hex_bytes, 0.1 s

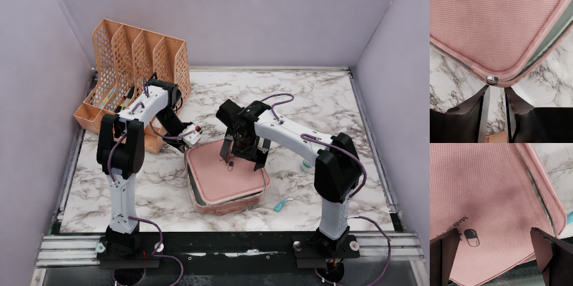R 95 859 427, 8 99 14, 95 -3 -30, 88. L -97 885 489, 49 78 -38, -59 -3 -81, 20. Camera 968, 1 87 50, 100 -1 0

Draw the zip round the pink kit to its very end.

8008008008008008000108037FD8097F8800808C2F
